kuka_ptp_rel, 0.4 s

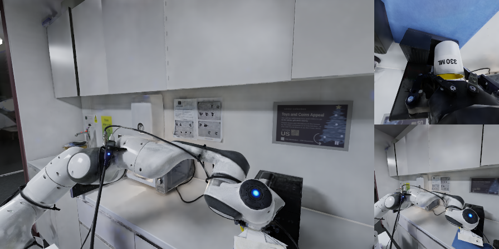R joints -42 48 -30 -67 69 107 -103, 525 -620 109, 66 15 -74, -27 96 -4, 82. Camera -96 -779 574, 80 59 -13, 59 -80 -2

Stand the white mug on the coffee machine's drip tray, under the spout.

PTP_REL {A1 -0.55, A2 1.93, A3 0.67, A4 2.44, A5 0.19, A6 0.49, A7 0.79}
GRIP(41.3)
